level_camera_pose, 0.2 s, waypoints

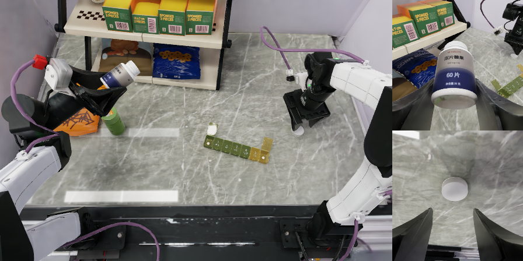R 350 704 382, 1 99 11, 96 -3 26, 56. L -186 484 372, 77 -16 62, 63 -1 -78, 50. Camera 755, 1 89 45, 100 -2 0
R587676345501599511596497526056 L453621343577484562563499422050

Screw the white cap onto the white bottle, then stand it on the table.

R588679346501600507596497526056 L453621343577483562563498422008
